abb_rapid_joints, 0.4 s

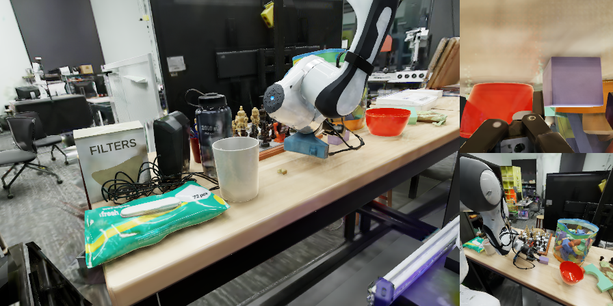R joints 12 8 3 -144 -72 111 152, 439 -98 39, 12 -88 -46, 99 14 0, 51. Camera -64 609 271, 81 -49 -32, -54 -84 -8
MoveAbsJ [11.7,8.3,2.7,-143.9,-72.2,110.8,151.6], vmax, fine, tool0;
g_MoveTo 51.0;

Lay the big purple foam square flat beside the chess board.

MoveAbsJ [12.6,7.8,3.9,-143.5,-70.4,109.0,150.8], vmax, fine, tool0;
g_MoveTo 51.2;
